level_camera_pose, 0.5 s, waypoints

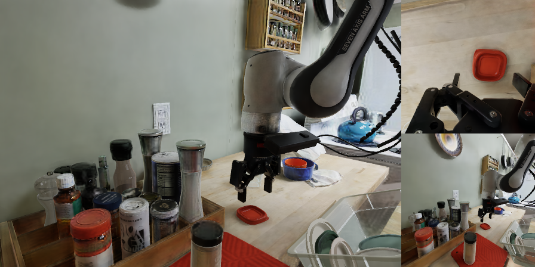R 140 277 544, 0 100 1, -83 0 -55, 88. Camera 325, 0 21 98, 100 -1 0
R535569386500600501417500445088

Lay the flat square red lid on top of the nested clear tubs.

R533577384500600500413500450088
